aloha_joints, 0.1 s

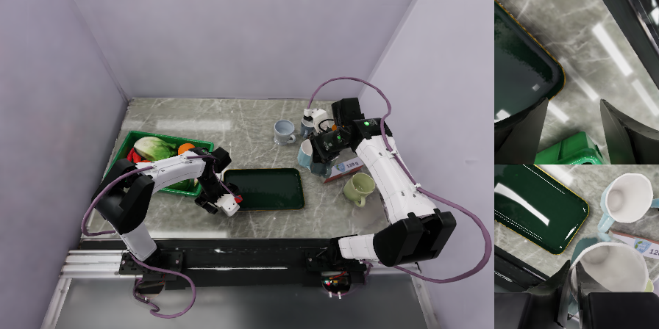R joints 9 79 77 -62 -15 -22, 288 -236 220, 39 31 -86, 57 -82 -4, 9. L joints -39 101 63 -58 27 93, 193 93 52, -35 -31 -88, -74 66 6, 73. Camera -124 9 863, 51 -3 -86, -2 -100 2
[-0.684, 1.761, 1.103, -1.009, 0.474, 1.626, 0.82, 0.150, 1.376, 1.352, -1.085, -0.254, -0.381, 0.10]

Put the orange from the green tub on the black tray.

[-0.590, 1.703, 1.150, -1.001, 0.461, 1.467, 1.00, 0.203, 1.328, 1.280, -1.030, -0.221, -0.316, 0.00]
